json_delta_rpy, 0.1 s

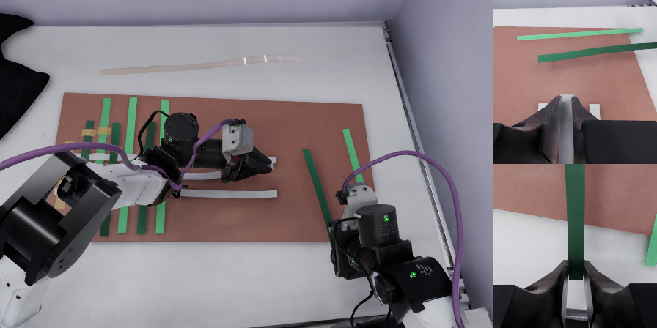R 168 -270 58, 47 7 -88, 15 -99 0, 15. L 343 -137 80, -2 -100 -8, -100 2 2, 14. Camera 18 -1 847, 39 -12 -91, -4 -99 11

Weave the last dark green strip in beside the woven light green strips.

{"right": {"position": {"x": -0.7, "y": 11.7, "z": 0.2}, "rotation": {"roll": -0.1, "pitch": -0.1, "yaw": -1.0}, "grip": 0.09}, "left": {"grip": 0.00}}
